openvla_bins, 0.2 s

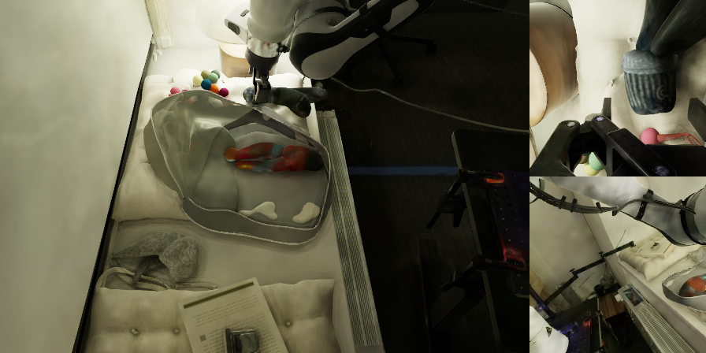R -23 -220 978, -15 35 93, 13 93 -33, 73. Camera 744, 0 -62 -78

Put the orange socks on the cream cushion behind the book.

135 132 105 128 128 134 211
